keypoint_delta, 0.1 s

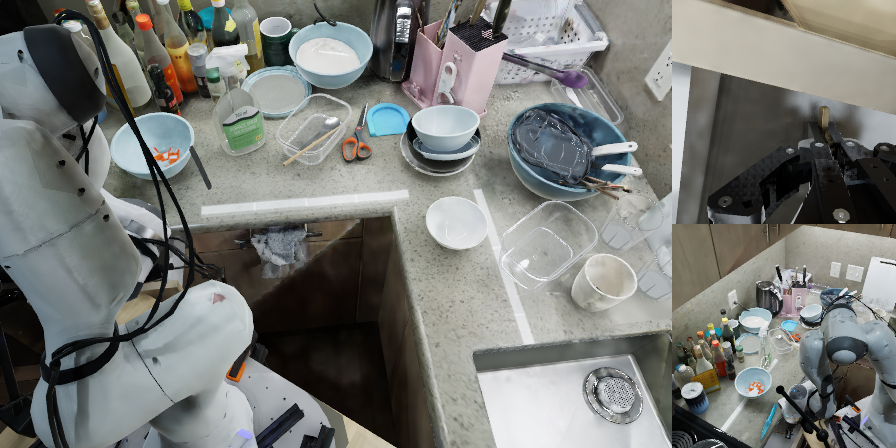R -461 989 494, -8 100 6, -92 -5 -39, 7. Camera 880, 0 84 54, 100 0 0

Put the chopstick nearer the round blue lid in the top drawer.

R497499498514502507483500495
